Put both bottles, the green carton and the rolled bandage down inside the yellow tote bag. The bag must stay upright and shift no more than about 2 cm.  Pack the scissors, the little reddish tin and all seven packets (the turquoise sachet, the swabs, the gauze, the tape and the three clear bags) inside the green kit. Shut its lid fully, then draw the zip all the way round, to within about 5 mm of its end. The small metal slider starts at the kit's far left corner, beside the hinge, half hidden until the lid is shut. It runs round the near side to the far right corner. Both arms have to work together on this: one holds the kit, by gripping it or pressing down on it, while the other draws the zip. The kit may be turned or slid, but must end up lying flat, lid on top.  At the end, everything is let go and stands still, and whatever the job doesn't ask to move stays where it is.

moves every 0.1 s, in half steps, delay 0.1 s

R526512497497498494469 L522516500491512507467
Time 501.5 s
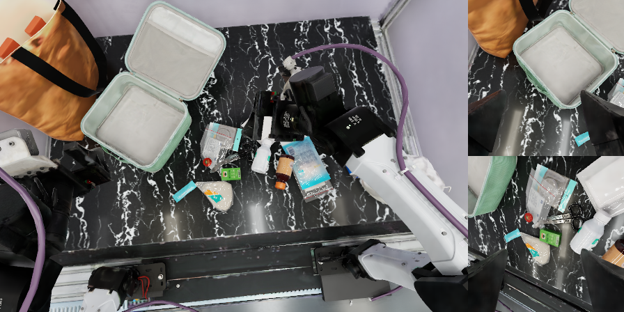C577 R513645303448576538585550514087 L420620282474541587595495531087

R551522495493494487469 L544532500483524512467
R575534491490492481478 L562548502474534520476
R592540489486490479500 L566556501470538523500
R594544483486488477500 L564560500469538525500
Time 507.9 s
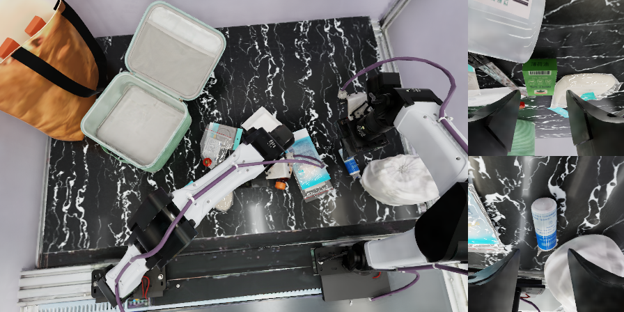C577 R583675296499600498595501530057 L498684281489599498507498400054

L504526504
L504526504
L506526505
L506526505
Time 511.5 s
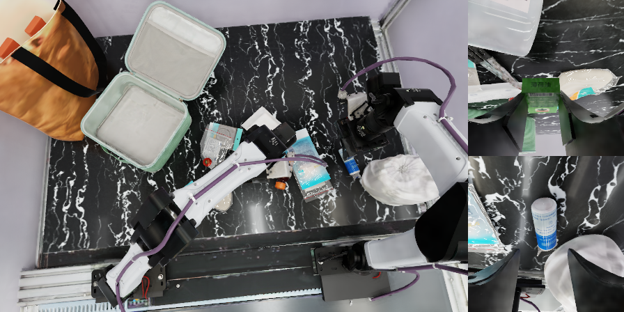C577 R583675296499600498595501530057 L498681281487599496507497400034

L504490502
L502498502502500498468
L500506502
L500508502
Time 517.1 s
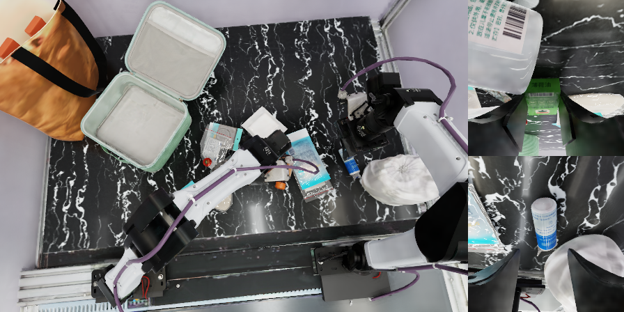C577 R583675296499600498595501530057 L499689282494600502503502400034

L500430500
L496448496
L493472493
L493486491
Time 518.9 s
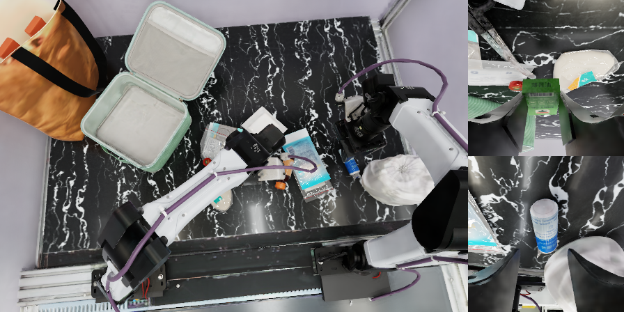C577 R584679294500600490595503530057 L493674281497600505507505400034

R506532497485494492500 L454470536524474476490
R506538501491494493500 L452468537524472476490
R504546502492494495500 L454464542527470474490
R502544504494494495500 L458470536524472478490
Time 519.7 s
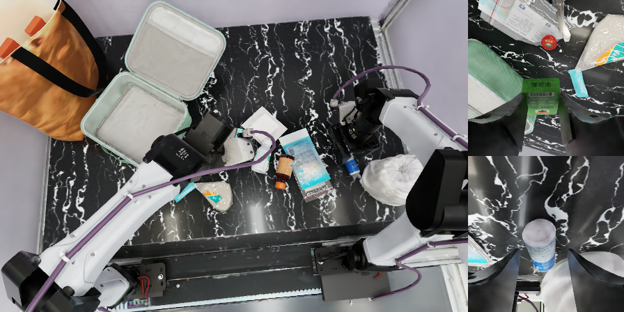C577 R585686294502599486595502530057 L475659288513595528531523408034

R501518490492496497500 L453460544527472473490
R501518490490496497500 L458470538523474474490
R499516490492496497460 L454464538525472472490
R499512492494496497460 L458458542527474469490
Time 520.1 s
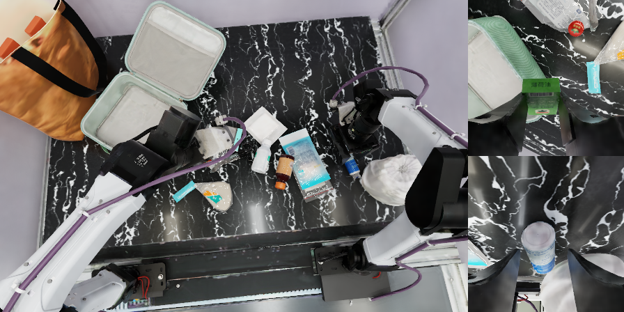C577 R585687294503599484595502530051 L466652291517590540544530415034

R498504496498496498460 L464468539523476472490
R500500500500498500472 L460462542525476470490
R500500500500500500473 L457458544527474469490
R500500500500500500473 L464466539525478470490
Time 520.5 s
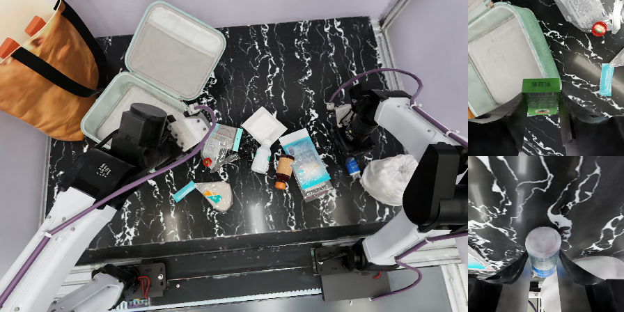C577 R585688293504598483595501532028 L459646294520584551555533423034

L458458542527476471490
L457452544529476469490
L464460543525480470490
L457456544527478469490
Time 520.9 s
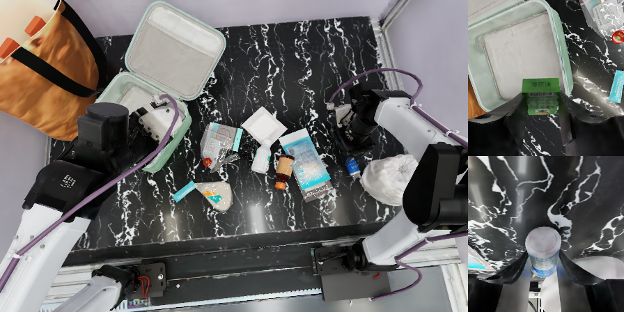C577 R585688293504598483595501532028 L449639297521575563569535436034

L457452546529478469490
L464460543527480471490
L459452546529480471490
L455446548531478469490
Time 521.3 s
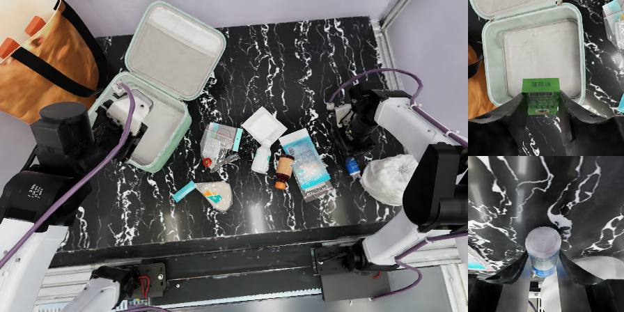C577 R585688293504598483595501532028 L440632300520566572579533448034

L461452544529482471490
R500486500 L455446546531480469490
R500472500 L453442546533480469490
R500468500 L457450544531482471490
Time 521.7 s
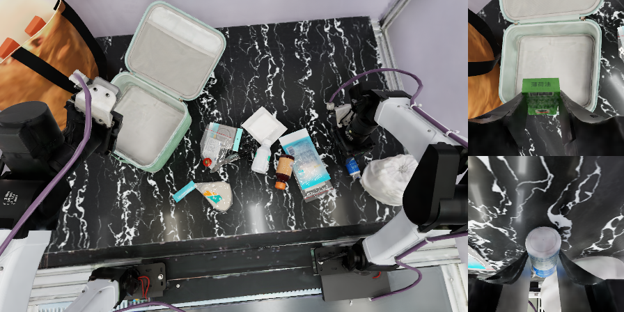C577 R585688293504598482595501532028 L432626304518556581587529461034

R500442502 L447442547535478469490
R501418506 L443434551537476468490
R501422512 L433426552542474466490
R501434512508500501490 L431420551542474466490
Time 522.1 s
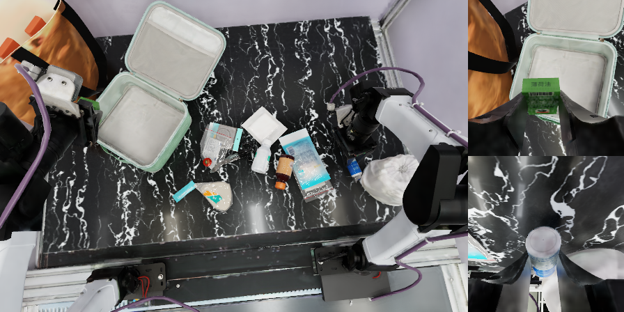C577 R585685292504598479595502532028 L423619308512545588594522476034

R501454506 L447428547537480471490
R500466504 L449428547537482473490
R501468508 L445422549539480474490
R501470510506500501490 L447426547537482475490
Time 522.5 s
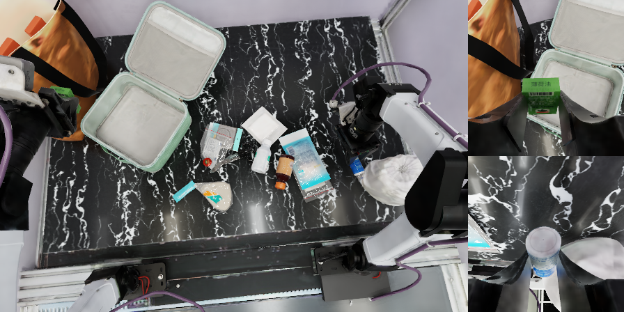C577 R585681292504598479595502532028 L414612311504534594599513491034

R501472512506500501490 L439420550539480476490
R499480510506500501490 L435418550541480474490
R500490504 L441424546538482478490
L435422546538480478490
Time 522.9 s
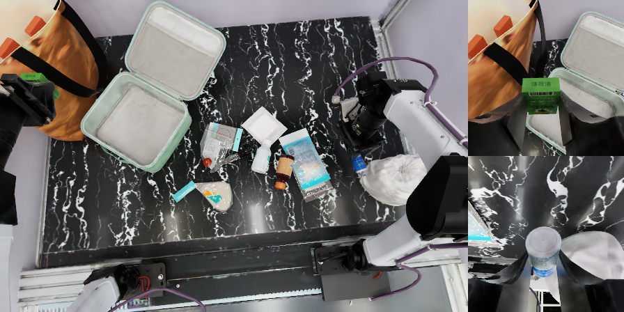C577 R585678293504598482595501532028 L405605315496523597600503503034

L433418546541478476490
R500504500 L436422542538480480490
R500504500 L444438557532484485490
R498504500 L457456570523490492490
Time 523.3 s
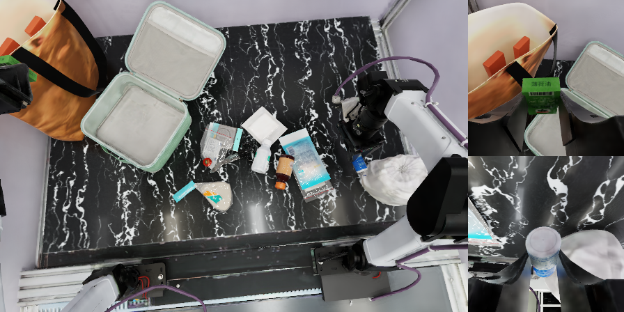C577 R585677293504598482595501532028 L397598319489513599599492512034

R498504500 L461466587519494496490
R498504500 L463476591516496498490
L465478589516496500490
L467476589516498500490
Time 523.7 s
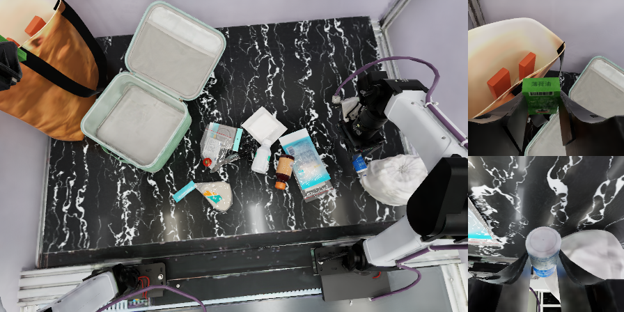C577 R585677293504598482595501532028 L393597329487511598598489514034

L467472589516498502490
L471474590516498500490
L473478590514498499490
L473486588514498499490
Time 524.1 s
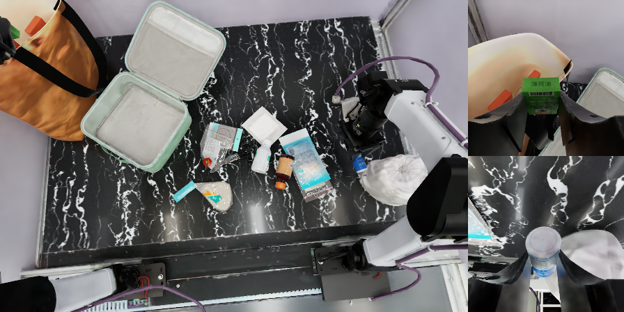C577 R585677293504598482595501532028 L388595340486510599598490515034

L476500580512498499490
L477516572510498499490
L479526568508498499490
L479522568510498499490
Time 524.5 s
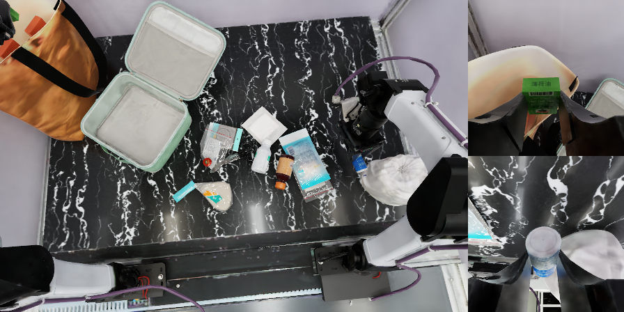C577 R585677293504598482595501532028 L385597350486509599598490515034

L479518568512498499490
L479516568514498499490
L477514568516498500490
L479514570516498502490
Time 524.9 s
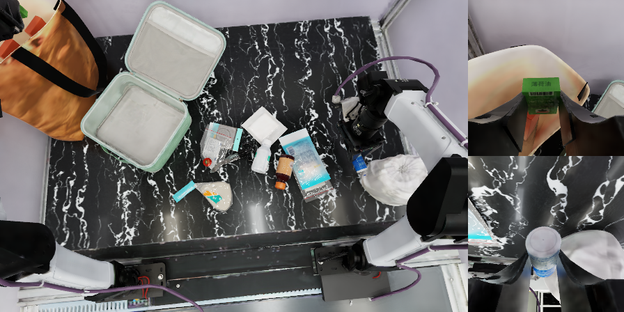C577 R585677293504598483595501532028 L383603358486511598598489515034

L479512566516498502490
L482508561516498502490
L485504553516498502490
L488496539516498502490
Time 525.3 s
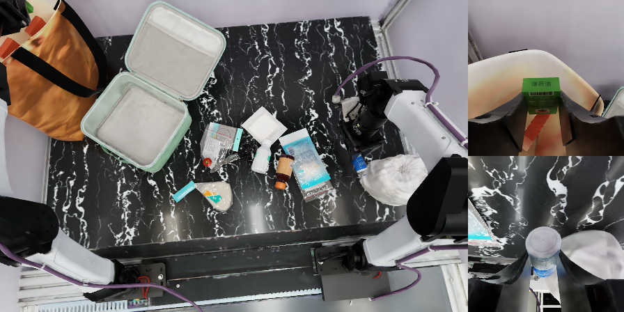C577 R585677294504598483595501532028 L381608366486512598598489515034

L488494535516498502490
L489492533516498500490
L488492535516500502490
L488498537516500500490
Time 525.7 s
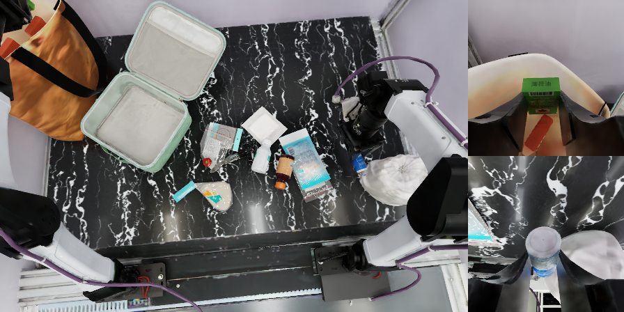C577 R585677294504598483595501532028 L380609368486511598598489515034

L488502535514500499490
L488504535514500499490
L491498531514500499490
L493494525514500499490
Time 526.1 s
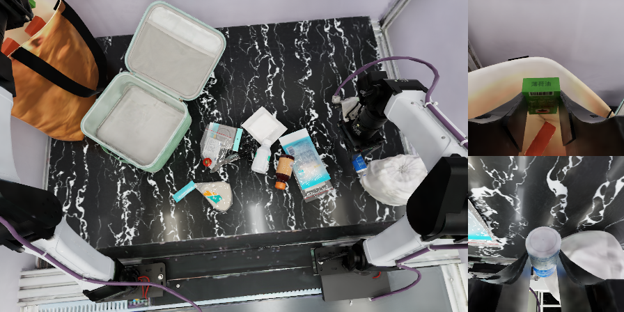C577 R585678293504598483595501532028 L379611371486510598598489515034

L494492521514500499490
L494490520514500499490
L494492520514500499490
L494492520514500499514
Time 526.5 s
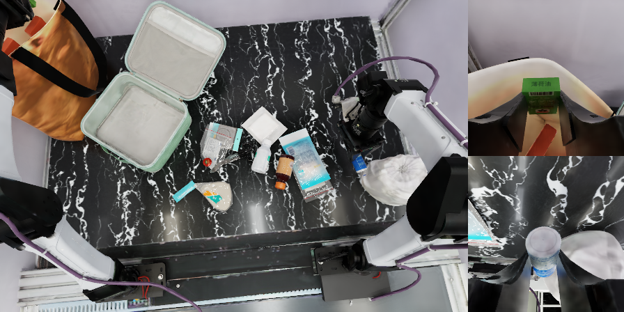C577 R585678293504598483595501532028 L379611372486510598598489515034

L496494518512500499514
L497490512510500501513
L497484506510500503500
L500480502508500503500
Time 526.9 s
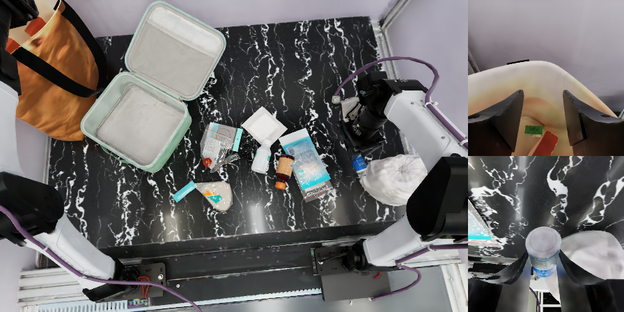C577 R585678293504598482595502532028 L378612374486507599598488515047

L500486500
L500494498
hold
hold
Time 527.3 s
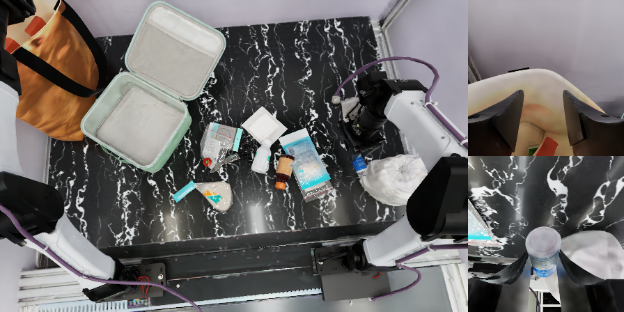C577 R585678293504598482595502532028 L378610374486503599598488515047

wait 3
L507486473
L515470449
L521454426
L527424412
L527404406506500503500
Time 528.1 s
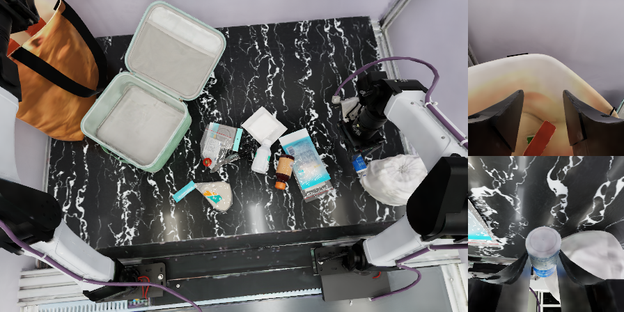C577 R585678293504598482595502532028 L380610369486507599598488515047

L527414406
L527440410
L525466412
L523492412492500497500
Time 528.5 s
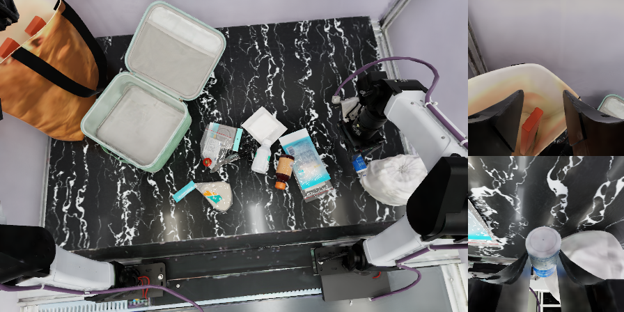C577 R585678293504598482595502532028 L384595358485501599598489515047

L523506408492500497500
L524514404492500497500
L522510402
L520504401
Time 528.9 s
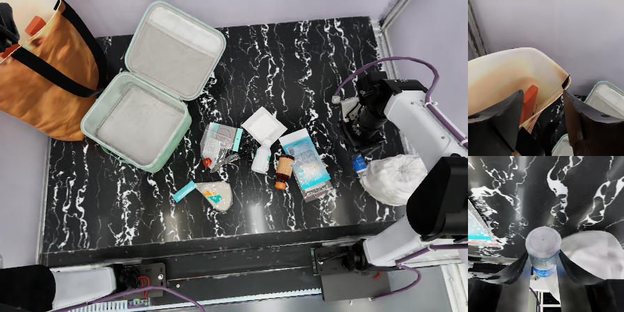C577 R585678293504598482595502532028 L389593343485503599598488515047

L520504401
L520508403
L522512404
L537534429488502501521
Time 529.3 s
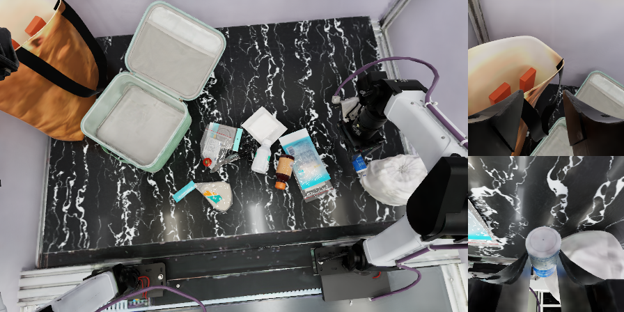C577 R585678293504598482595502532028 L393591328485502599598489515047

L553552453480506500521
L567572476472508501515
L574592485464508502500
L570600483461504504500
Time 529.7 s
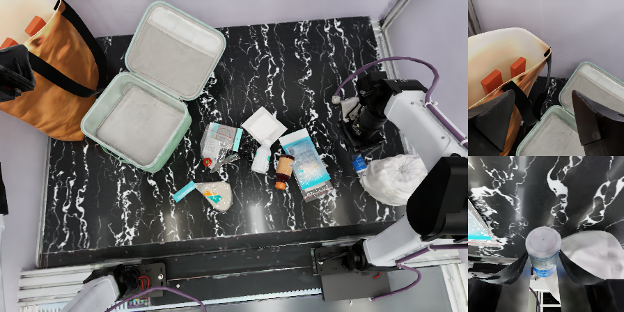C577 R585678293504598482595502532028 L402592321489504599599489511067

L565594476463502506500
L563588472465502507500
L561584472465502507500
L559584472465502509500
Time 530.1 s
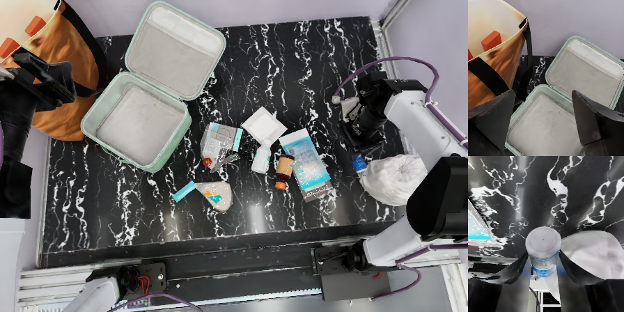C577 R585678293504598482595502532028 L415601319495517598599491507067

L559586472465502509500
L559588470465502509500
L559588470465500509500
L557586469465500509500
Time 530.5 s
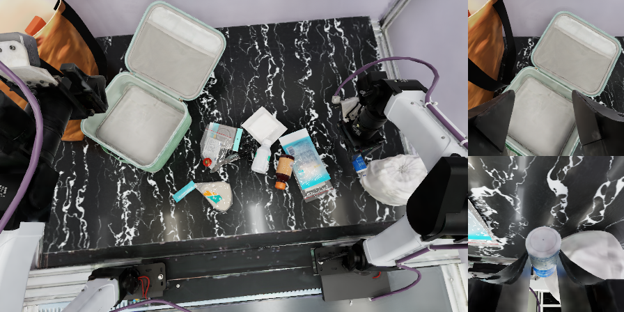C577 R585678293504598482595502532028 L427609317499529596600494503067

L557586469465500509500
L557588471463500508500
L557592473463500508500
L558594478461500508500
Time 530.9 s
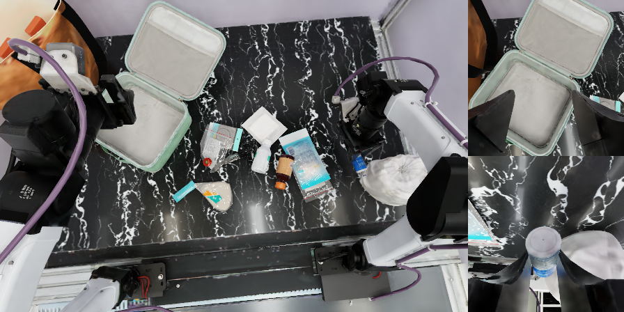C577 R585678293504598482595502532028 L439616314502540592600497499067

L556586477463500506500
L556576477467498507500
L556568477469498507500
L559566476469498507500
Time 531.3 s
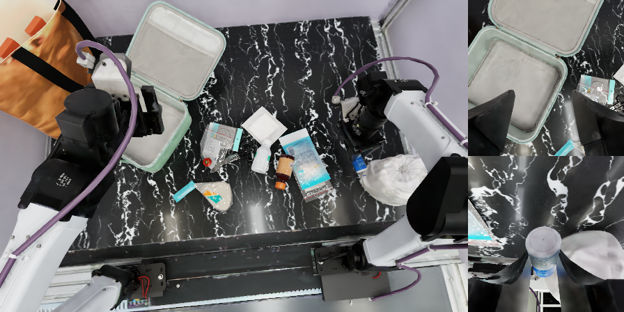C577 R585678293504598482595502532028 L451627311505553585600500495067

L559568476469500507500
L557570475469500509500
L557570475469500509500
L557568475469500509500
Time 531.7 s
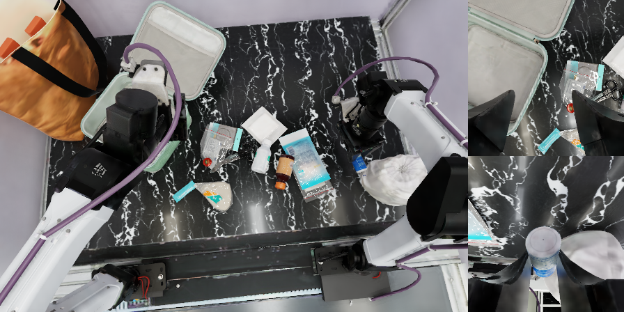C577 R585678293504598482595502532028 L463634309507563578600500490067

L557568473469500509500
L557568471469500509500
L555568471469500511500
L555568471469500511500
